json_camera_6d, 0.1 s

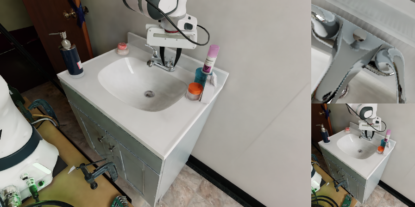R 65 -186 717, 1 65 76, 98 13 -13, 39. Camera 453, 5 -70 -72
{"arm": {"position": [0.065, -0.186, 0.717], "rotation": [0.181, -0.749, 0.637, 0.983, 0.129, -0.128], "gripper": 0.039}}

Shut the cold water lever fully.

{"arm": {"position": [0.070, -0.189, 0.723], "rotation": [0.180, -0.760, 0.624, 0.983, 0.117, -0.141], "gripper": 0.040}}
